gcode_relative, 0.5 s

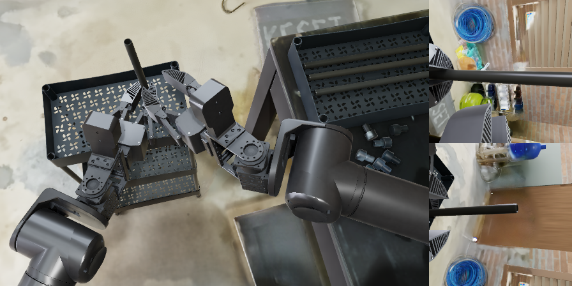R 494 52 846, 77 59 -26, 61 -79 1, 40. L 532 83 768, 91 -36 -21, -37 -93 0, 12. Camera 147 -4 1467, 35 -4 -94, -12 -99 0

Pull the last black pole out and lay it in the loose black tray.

T1 G91 G1 X15.5 Y15.8 Z-8.0 A-0.6 B-1.9 C0.3 S40.3
T2 G91 G1 X0.0 Y0.0 Z0.0 A0.0 B0.0 C0.0 S0.0
